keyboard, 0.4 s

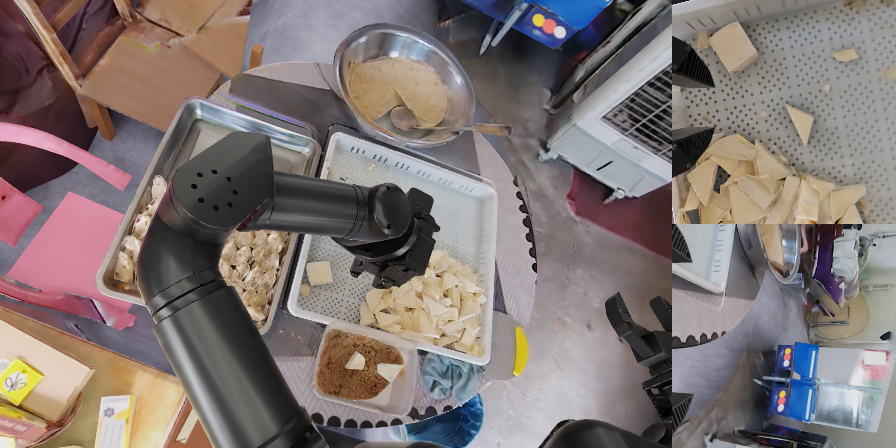R 768 634 194, 2 28 96, 100 0 -2, 94. L 281 789 229, 2 100 4, 92 -1 -39, 34. Camera 913, 24 89 38, 96 -26 0

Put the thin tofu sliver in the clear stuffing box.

L> a2 f6 w59 k1 q5 j1
